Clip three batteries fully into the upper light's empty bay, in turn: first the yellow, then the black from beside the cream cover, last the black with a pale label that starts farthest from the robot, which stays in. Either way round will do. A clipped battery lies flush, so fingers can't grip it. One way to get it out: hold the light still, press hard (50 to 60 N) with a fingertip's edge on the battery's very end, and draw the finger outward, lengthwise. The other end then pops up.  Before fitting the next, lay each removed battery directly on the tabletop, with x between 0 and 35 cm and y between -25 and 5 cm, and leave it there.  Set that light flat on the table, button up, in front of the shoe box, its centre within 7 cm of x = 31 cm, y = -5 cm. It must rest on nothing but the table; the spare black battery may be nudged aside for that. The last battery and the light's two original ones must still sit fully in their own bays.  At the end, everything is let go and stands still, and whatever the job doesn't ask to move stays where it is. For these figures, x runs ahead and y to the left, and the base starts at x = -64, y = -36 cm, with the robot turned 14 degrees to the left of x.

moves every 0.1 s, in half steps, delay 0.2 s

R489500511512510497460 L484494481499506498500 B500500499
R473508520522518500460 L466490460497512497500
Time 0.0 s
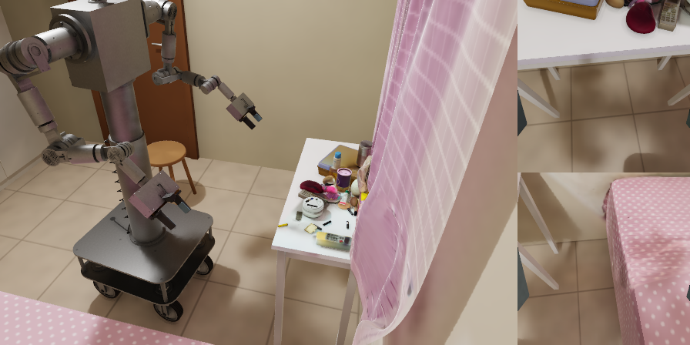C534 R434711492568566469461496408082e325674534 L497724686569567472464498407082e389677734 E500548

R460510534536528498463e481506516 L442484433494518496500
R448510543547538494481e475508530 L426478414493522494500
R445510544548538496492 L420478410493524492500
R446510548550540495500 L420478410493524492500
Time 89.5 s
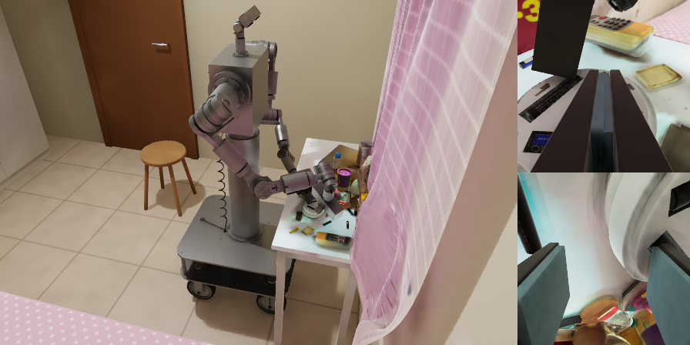C534 R571773576509585551446461575039e501712534 L555768585538531413408501460000e520722706 E500548

R496506493 L497512505
R496508491 L497510505
R494508491 L497510505
R494506491 L497510503
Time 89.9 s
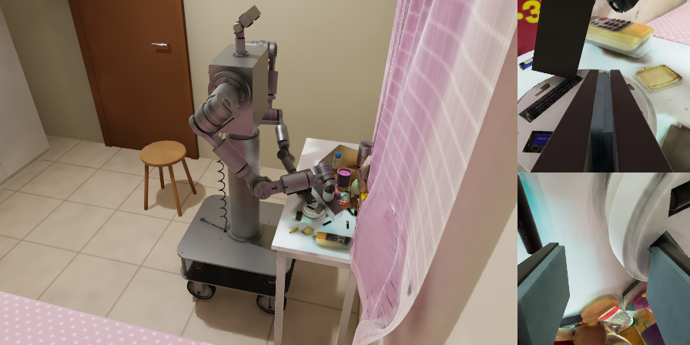C534 R571773576510585552446461575039e501712534 L555768585539530413408501460000e521722706 E500548

R495506489 L497508503
R496506491 L497508505
R497506495 L499510504
R497506495 L499510504
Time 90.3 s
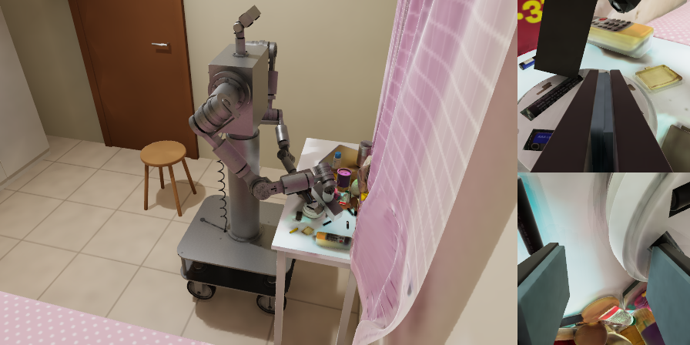C534 R571773576510585552446460575039e500712533 L555768585539530413408501460000e521722706 E500548

R496506493 L497508505
R497506495 L497508505
R497506495 L497510503
R497506495 L497510503
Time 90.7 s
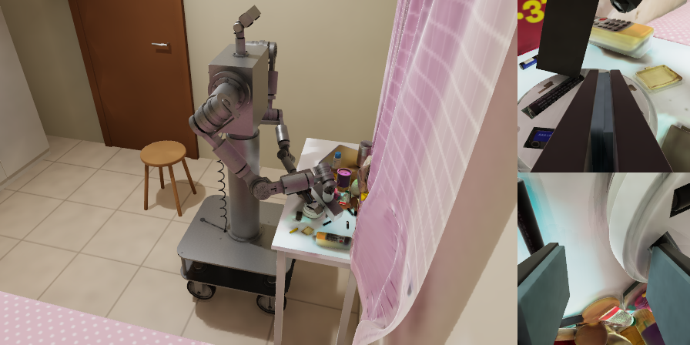C534 R570773575510585552446461575039e500712533 L555768585539530413408500460000e521722706 E500548

R497506495 L497508505
R497506495 L499508504
R497506495 L497508503
R497506495 L497508503
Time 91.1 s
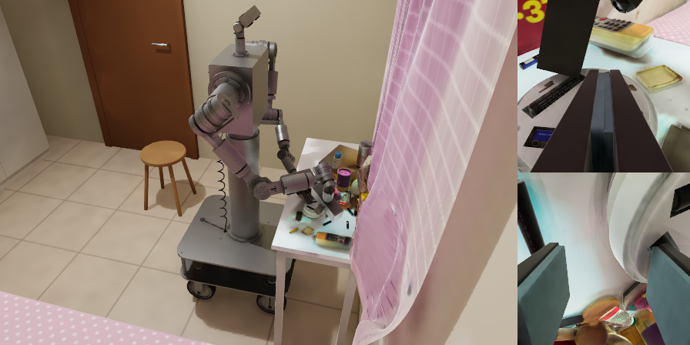C534 R570773575510585552446461575039e500712533 L555768585539530413408501460000e521722706 E500548

R496506493 L497510505
R497506488 L497510505
R495506487 L497508503
R495506487 L497508503
R496506484 L497510505
R496506484 L499510504
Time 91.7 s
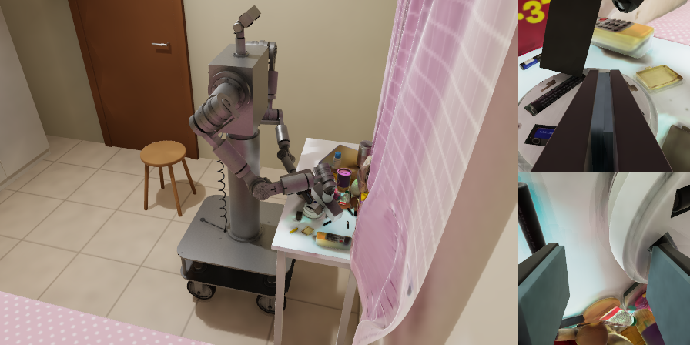C534 R570773575510585552446460574039e500712533 L556768585539530413409501460000e521722706 E500548

R495506489 L497508503
R496506493 L497508505
R498506492 L497510505
R498506492 L497510503
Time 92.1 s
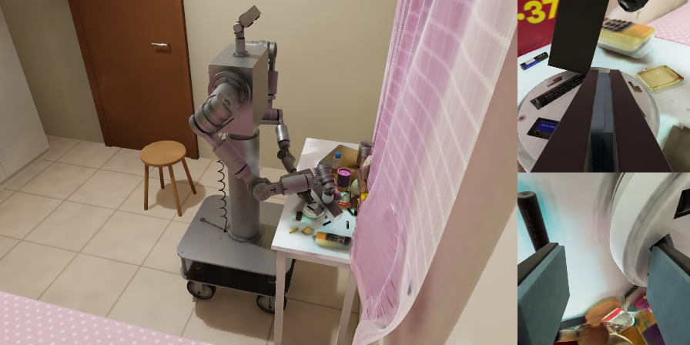C534 R570773574510585552446460574039e500712532 L556768585539530413409501460000e521722706 E500548

R496506493 L497508503
R498506492 L497508505
R499506494 L497508505
R497506495 L497510503
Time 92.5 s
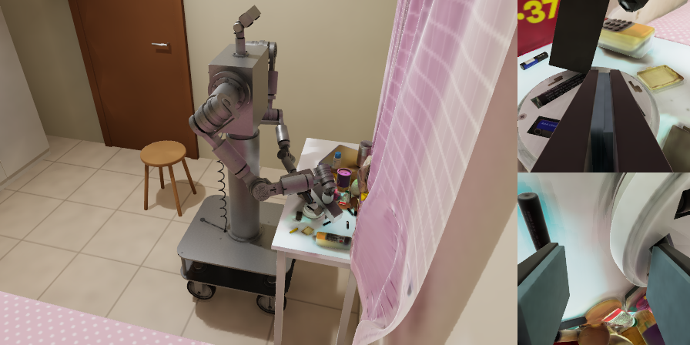C534 R570773573509585552446460574039e500712532 L556768585539530413409501460000e521722706 E500548

R498506492 L497510503
R498506492 L497508505
R497504495 L497508505
R497506495 L497510505
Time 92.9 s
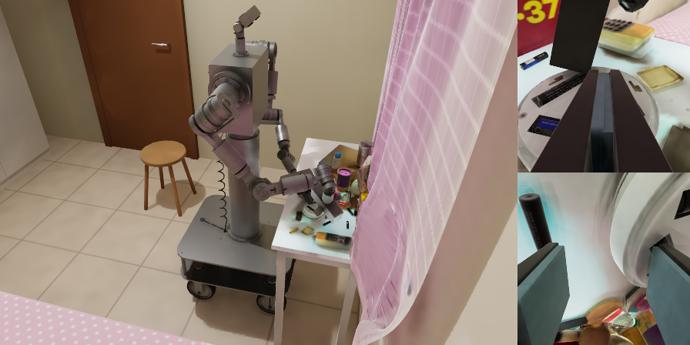C534 R570773573509585552446460574039e500712532 L556768585539530413409501460000e521722706 E500548

R499506494 L497510503
R499506494 L497508503
R499506494 L497508505
R497504495 L497510505
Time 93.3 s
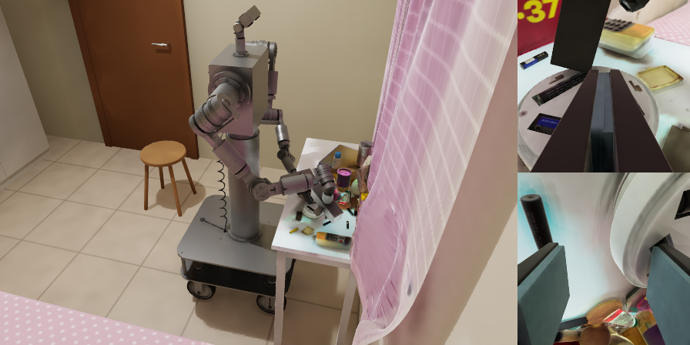C534 R570773573509585552446460574039e500712532 L556768585539530413409500459000e521722706 E500548

R500498500498498500492 L497506503
R504490507498498500492 L497504503
R504494501494498500500 L499504502
R507484511 L498504500
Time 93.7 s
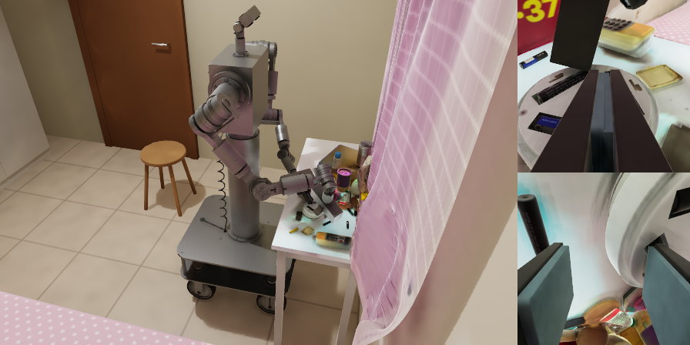C534 R569773574508585552446460574035e500712532 L556768585539530413409500460000e521722706 E500548

R504484507 L497506505
R500484502 L496506509
R499490504500490500500 L494508516
R499498511500478500500 L493510522
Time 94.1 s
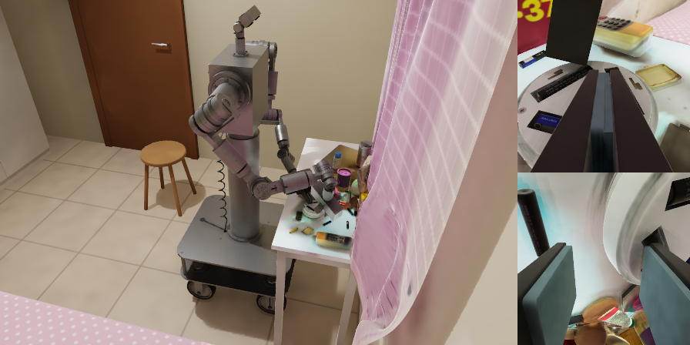C534 R569771574508586550446462575032e501711533 L555768585538531413408500460000e520722707 E500548

R497498513498476500500 L493510522
R497498513498476500500 L495510520
R497498513500474500500 L498500509
R497498511500476500500 L500492500
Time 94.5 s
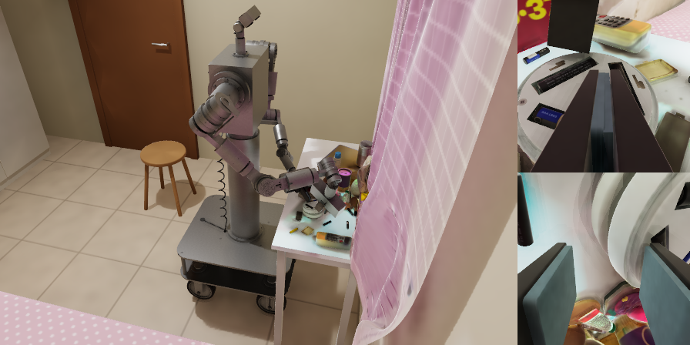C534 R568769577500586550435462566032e506708534 L554768589538530413408500460000e518724710 E500548

R499500511498476500500 L501488498
R497500513498476500500 L503484495
R497496513500476500500 L504488491
R497498513500476500500 L505494488
